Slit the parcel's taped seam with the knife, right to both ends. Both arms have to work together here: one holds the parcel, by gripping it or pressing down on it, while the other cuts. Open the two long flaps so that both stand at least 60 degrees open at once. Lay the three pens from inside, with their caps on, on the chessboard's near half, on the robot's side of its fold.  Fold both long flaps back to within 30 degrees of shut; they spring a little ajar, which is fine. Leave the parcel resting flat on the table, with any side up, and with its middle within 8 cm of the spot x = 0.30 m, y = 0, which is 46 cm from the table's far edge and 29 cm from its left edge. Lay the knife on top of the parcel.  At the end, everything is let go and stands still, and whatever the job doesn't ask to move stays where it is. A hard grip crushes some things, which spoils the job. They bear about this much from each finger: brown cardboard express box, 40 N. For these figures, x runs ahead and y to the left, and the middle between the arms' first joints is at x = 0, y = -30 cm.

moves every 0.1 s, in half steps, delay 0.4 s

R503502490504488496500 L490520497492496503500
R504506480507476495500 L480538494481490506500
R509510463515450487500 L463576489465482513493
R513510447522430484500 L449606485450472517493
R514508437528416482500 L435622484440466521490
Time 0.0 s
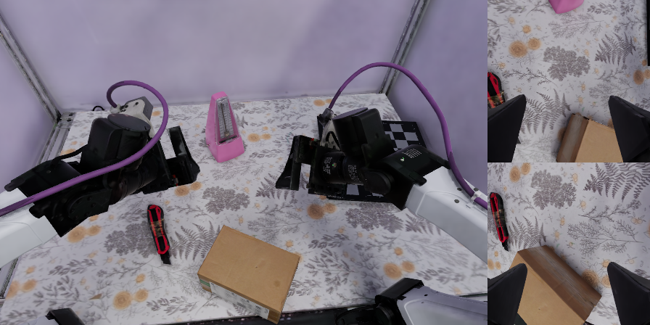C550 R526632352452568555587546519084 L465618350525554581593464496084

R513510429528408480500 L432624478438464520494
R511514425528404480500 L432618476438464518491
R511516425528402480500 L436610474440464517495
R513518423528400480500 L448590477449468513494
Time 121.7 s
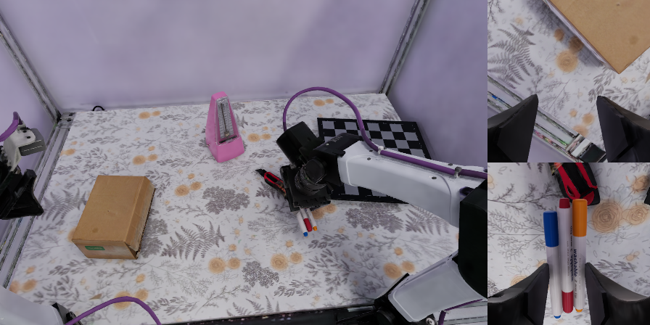C550 R538658356492593536595497530037 L393631342544581538568498427059

R599484578509394511500
R602484574509394511500
R602484566509396511500
R603486560507398513500
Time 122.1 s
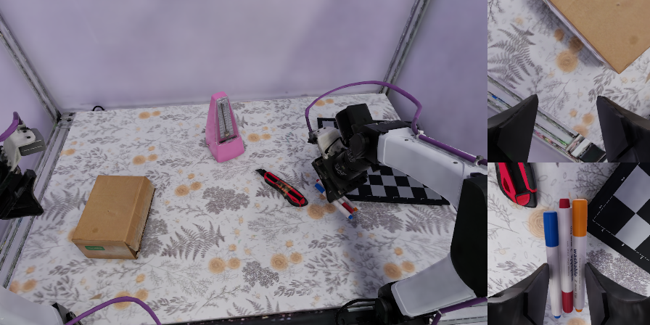C550 R559658366478593529578499563037 L393631342544581538568498427059

R599494553505402513500
R596502547503406514500
R558528525503426514500
R522546504501448516500
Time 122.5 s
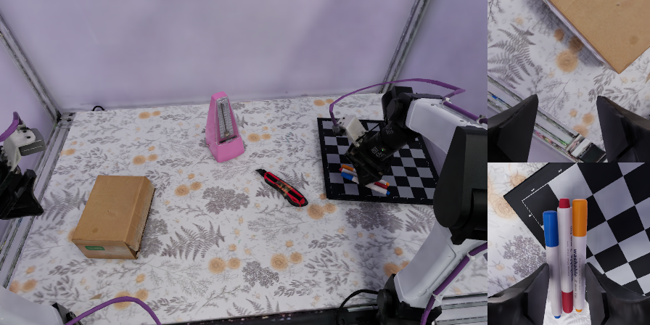C550 R579658378469593518546499589037 L393631342544581538568498427059

R489548489501468516500
R479544492503480514500
R480536494503488514500
R484528503505494513500
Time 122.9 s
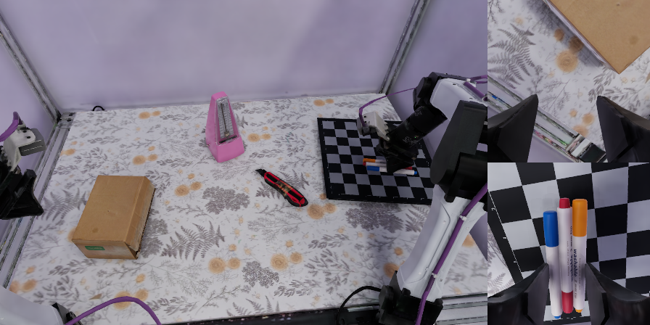C550 R595662385464593506514499599037 L393631342544581538568498427059

R485516509505496513500
R485508507505498513500
R483506506505498513500
R483506506505498513500
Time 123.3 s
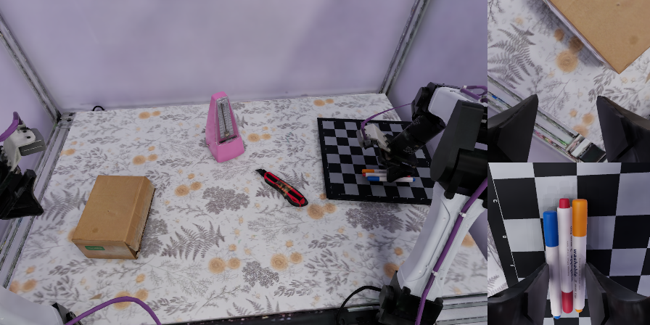C550 R594668383463593502507501600037 L393631342544581538568498427059

R484506504505498513500
R486506503503498512500
R488504501501500510500
R494502499499500506500
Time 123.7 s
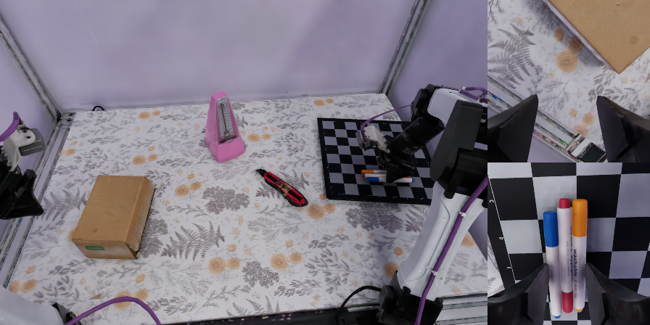C550 R594668384463593502506500600037 L393631342544581538568498427059

hold
hold
hold
hold
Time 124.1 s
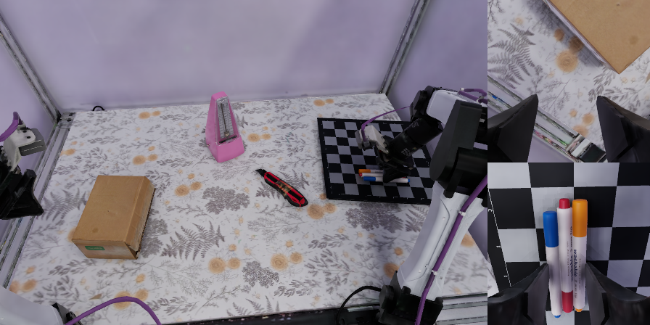C550 R592669384459591503505499600037 L393631342544581538568498427059

hold
R500500498498500500515
R500500498498500500515
R500500498498500500512
R500496498
